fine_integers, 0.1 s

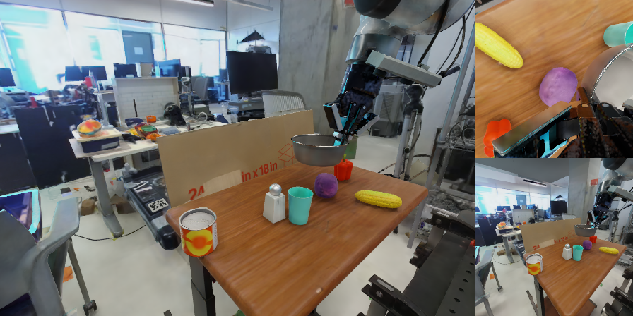R 541 -44 141, 6 26 -96, 36 90 26, 4. Camera 266 426 293, 77 -54 -34, -57 -82 -1
54128,-4352,14056,5739,30509,4195,373

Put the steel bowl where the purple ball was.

49398,-3957,13815,5324,30212,4009,0
